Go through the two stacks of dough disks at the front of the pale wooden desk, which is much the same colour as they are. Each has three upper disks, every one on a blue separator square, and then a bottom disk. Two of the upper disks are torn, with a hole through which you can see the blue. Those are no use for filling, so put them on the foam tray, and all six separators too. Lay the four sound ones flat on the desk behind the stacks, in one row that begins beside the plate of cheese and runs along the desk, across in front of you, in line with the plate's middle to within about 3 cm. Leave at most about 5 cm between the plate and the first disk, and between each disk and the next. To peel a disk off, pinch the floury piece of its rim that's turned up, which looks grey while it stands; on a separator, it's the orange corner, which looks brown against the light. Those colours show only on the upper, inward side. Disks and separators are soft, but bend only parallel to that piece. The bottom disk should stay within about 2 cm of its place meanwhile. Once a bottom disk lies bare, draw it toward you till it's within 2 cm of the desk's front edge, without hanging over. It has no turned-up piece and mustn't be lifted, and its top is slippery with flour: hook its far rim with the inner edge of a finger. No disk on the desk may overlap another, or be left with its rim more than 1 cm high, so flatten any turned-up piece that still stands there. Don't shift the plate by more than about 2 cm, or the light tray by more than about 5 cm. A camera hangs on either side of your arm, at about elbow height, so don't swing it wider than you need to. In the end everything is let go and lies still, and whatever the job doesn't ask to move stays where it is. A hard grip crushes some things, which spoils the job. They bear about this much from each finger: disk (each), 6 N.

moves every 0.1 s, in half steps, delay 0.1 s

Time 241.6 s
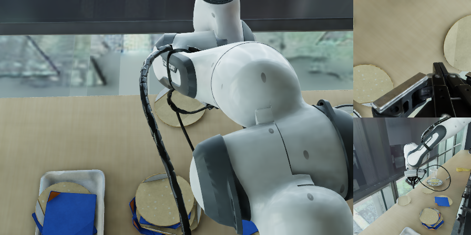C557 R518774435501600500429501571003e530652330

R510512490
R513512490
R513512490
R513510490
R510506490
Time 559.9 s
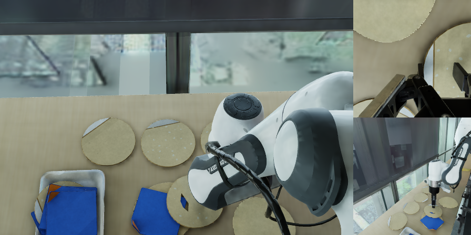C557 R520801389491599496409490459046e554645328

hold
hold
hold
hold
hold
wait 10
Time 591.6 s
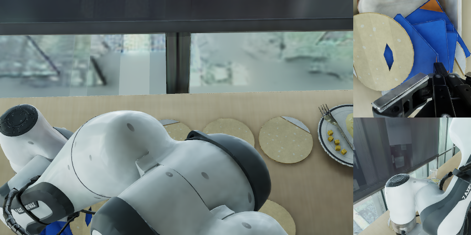C557 R432790376499600499400499508002e501650316

R504496501
R504498498
R504498498
R504498498
R504498498
R504498498
R504498498
R504498498
R502498497
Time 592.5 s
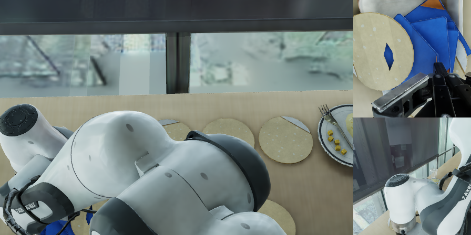C557 R432790377500600500400500507002e501650316

R502498497
R502498497
R502498497
R502496497
R501496498
R501496498
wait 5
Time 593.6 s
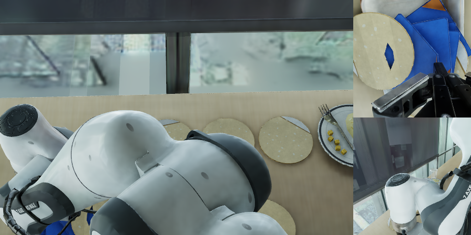C557 R432789377500600500400500507002e501650315

hold
R492500501
R482500501
R473500502
R465500503
R461500504
R462502506
R468506505
R469510506
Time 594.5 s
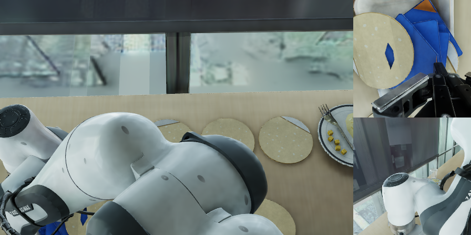C557 R429787376499600501400499507002e500650315

R469514506
R467516507
R472518506
R475518506
R481518505
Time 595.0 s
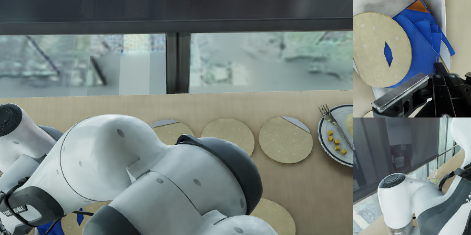C557 R426787376499600501400499507002e498651314

R483516505
R485516506
R485514506
R485512506
R485508506
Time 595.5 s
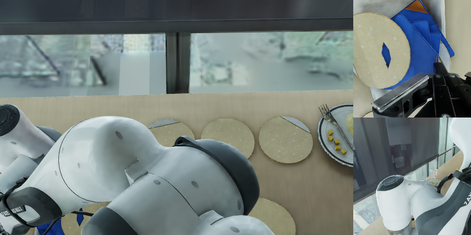C557 R425788376500600500400500507002e498652314

R488502506
R492498504
R496494502
R498494499
R501496498
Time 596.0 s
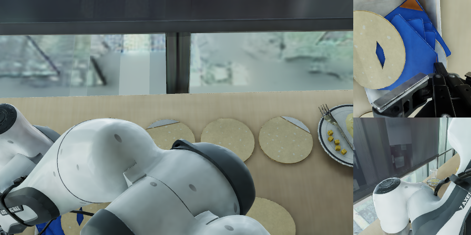C557 R424789377500600500400500507002e497655315

R502498497
R504498495
R504498495
R505498497
R504498498
R504498498
R505498497
R504498498
R504498498
R504498498
R504498498
R502496497
R501496498
R500496500
R500496500
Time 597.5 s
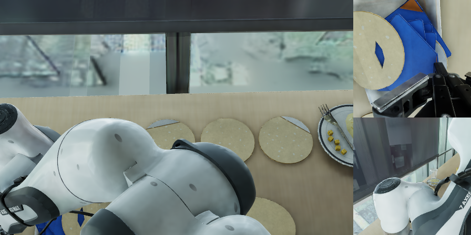C557 R424789377500600500400500508002e497655315

hold
hold
hold
hold
hold
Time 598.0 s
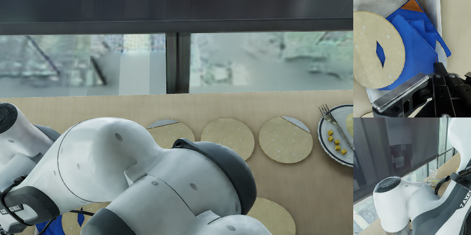C557 R424789377500600500400500507002e497654315

R499502502500500500538
R499502502500500500538
R499502502500500500535
R499502502500500500526
R499502502500500500518
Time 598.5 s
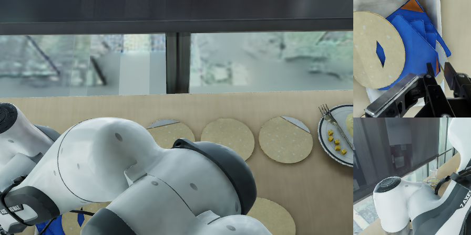C557 R424789377500600500400500507026e497654315

R499502502500500500509
hold
hold
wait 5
R504474501500506500500
R508446499500510500500
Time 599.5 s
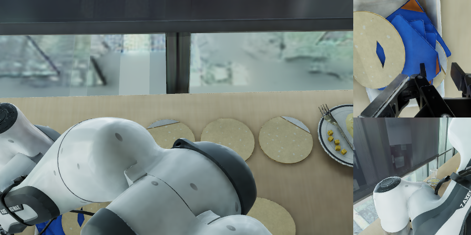C557 R424789377500600500400500507040e498653315

R525446497500524500500
R546452490500538497500
R564468484500550497500
R573482482501556496500
R575490483501558496500
